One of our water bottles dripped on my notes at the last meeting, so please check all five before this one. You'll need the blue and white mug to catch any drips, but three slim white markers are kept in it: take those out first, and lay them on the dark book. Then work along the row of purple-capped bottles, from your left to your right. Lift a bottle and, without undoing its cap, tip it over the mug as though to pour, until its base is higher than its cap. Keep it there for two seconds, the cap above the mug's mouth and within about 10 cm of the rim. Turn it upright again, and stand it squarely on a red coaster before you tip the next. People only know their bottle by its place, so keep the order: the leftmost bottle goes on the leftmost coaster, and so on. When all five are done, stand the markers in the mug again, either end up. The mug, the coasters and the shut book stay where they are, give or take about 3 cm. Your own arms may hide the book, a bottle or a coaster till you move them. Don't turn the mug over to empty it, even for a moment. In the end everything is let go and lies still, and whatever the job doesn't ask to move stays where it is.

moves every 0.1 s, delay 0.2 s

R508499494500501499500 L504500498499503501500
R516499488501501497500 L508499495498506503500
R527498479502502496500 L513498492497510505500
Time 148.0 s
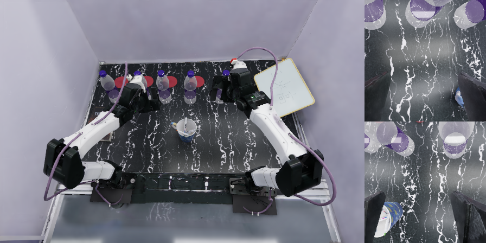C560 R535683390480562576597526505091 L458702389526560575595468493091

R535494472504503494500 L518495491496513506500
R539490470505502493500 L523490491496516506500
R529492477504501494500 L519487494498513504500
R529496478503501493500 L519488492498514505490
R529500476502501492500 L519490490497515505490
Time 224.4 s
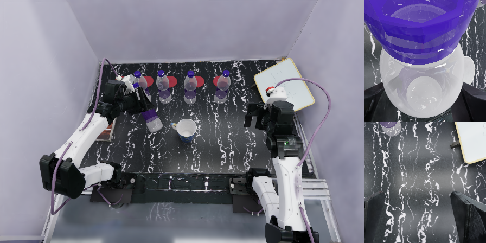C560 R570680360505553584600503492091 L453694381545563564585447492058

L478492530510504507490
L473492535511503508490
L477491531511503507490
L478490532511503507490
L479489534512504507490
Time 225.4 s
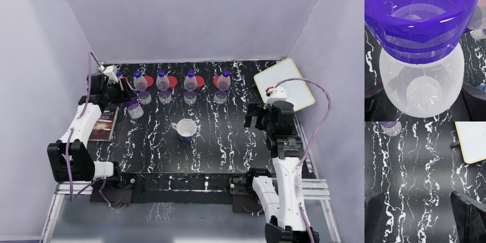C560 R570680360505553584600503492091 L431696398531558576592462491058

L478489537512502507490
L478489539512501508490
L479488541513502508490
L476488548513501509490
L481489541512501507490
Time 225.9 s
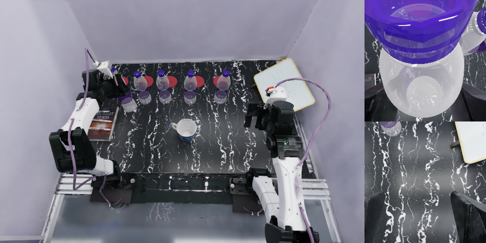C560 R570680360505553584600503492091 L422697409526553580594468490058

L479489542512500508490
L479488544513500508490
L476487551514500509490
L478488543512499508490
L479488544512499509490
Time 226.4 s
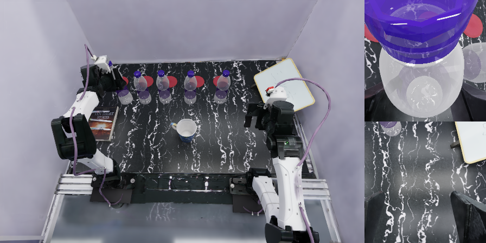C560 R570680360505553584600503492091 L415699422523548585596474489058

L480488546513499510490
L478488553514498510490
L476490556515497511490
L476491556514496511490
L480488545513497510490
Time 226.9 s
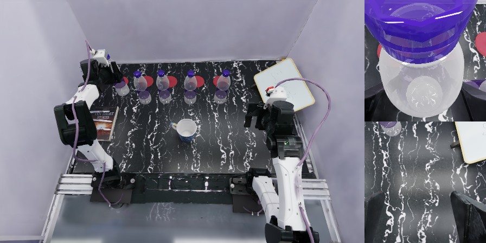C560 R570680360505553584600503492091 L409701436519542589597480488058

L482486543514497510490
L484486541514497510490
L486485535513497509490
L487488534513497509490
L488489531513497509490
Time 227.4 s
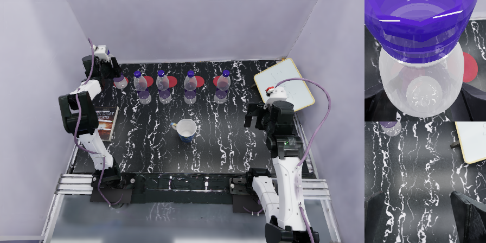C560 R570680360505553584600503492091 L405703449515536592599486489058

L490487528512497509490
L490489525512497509490
L492491521512497508490
L494489518511498508490
L495493516510498507490
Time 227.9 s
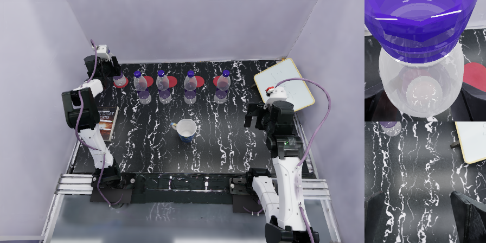C560 R570680360505553584600503492091 L402706454512531594599491491058

L496497512507499506490
L497498511506499506490
L498502509505499505490
L498505508505499505490
L498504507504499505490
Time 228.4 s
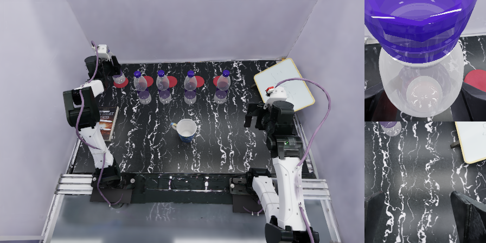C560 R570680360505553584600503492091 L401706456511527596599493491058

L499506506504499505490
L499507506503499504490
L498506506503499504490
L498505506503499504490
L499503505503499504490
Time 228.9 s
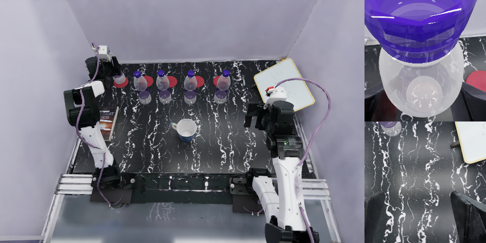C560 R570680360505553584600503492091 L401707457511526596599493491058

L499502505503499504490
L499502505503499504490
L499501505503499504490
L499502504502499504490
L500501503501499503490
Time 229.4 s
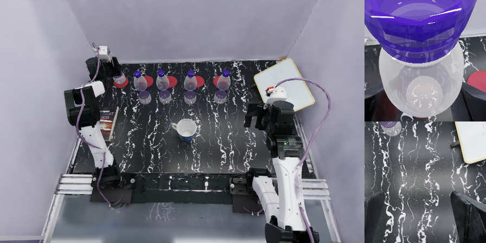C560 R570680360505553584600503492091 L401708458510524596599495491058

hold
hold
hold
hold
hold
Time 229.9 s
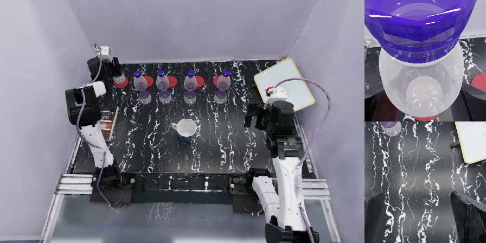C560 R570680360505553584600503492091 L401708458509524597600498492058

hold
L499503500
L500507500
L500509500
L500512499
L500513499
L500510499
L499508499
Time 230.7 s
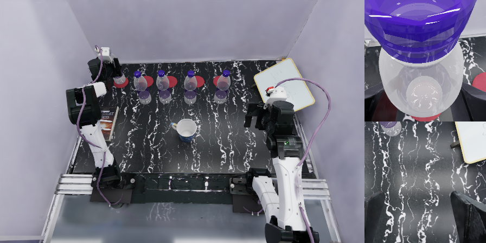C560 R570680360505553584600503492091 L401711458509524597600497492058

L499506499
L499504500
L499503500
L499503499500500500533
L499503499500500500533
